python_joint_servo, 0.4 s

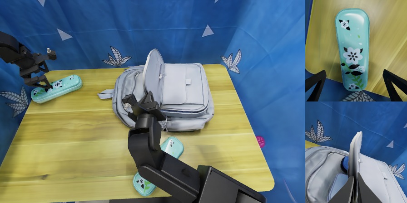R joints -5 0 62 -94 50 -47 56, 466 38 173, 99 -7 -11, -1 -89 46, 5. L joints 63 -47 -64 33 24 -74 -32, 599 492 99, 5 -8 -100, -90 -44 -1, 99. Torso joints 58. Base. Camera 217 24 558, 50 1 -87, 1 -100 -1
right.servo_j([-0.079, -0.006, 1.084, -1.646, 0.873, -0.826, 0.980])
right.gripper.move(0.005)
left.servo_j([1.094, -0.819, -1.123, 0.577, 0.413, -1.289, -0.551])
left.gripper.move(0.099)
torso.move(0.058)
base.move(0.000, 0.000, 0.000)

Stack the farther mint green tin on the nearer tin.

right.servo_j([-0.085, -0.030, 1.083, -1.588, 1.019, -0.697, 1.101])
right.gripper.move(0.000)
left.servo_j([1.116, -0.807, -1.139, 0.514, 0.393, -1.291, -0.537])
left.gripper.move(0.100)
